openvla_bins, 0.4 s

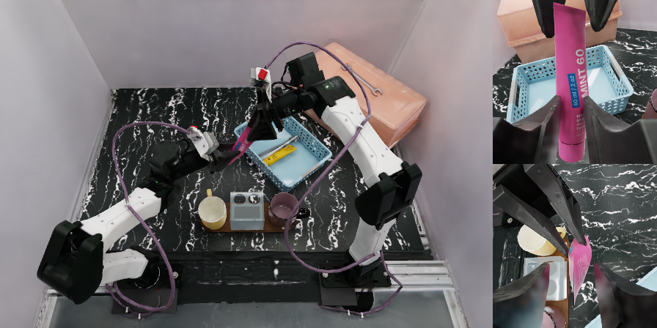R 11 -89 787, -91 28 30, 0 -73 68, 45. L -34 -43 830, 89 -41 18, 45 84 -31, 22. Camera 943, 0 -51 -86

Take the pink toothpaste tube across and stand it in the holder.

128 128 128 128 128 128 123 128 128 128 128 128 128 0
